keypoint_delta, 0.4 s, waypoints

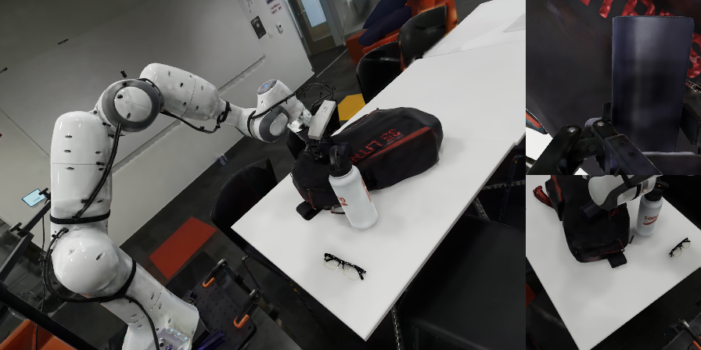R -2 497 921, 24 94 24, -68 34 -65, 60. Camera 681, -24 44 86, 88 48 0

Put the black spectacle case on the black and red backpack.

R502517509469513482522487534
